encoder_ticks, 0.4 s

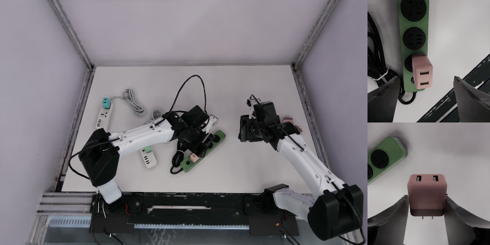R joints 16 64 47 -39 -1 11, 255 -220 126, 55 18 -82, 15 -98 -11, 41. L joints -54 100 75 -41 9 -12, 199 -20 106, 12 -43 -90, -70 -68 23, 65. Camera -152 10 945, 49 3 -87, 1 -100 -3
2236,2779,2583,1609,2034,2168,41,1439,3181,2901,1579,2153,1906,65

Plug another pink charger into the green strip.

2344,2841,2646,1695,2017,2107,0,1556,3194,2999,1493,2354,1926,65
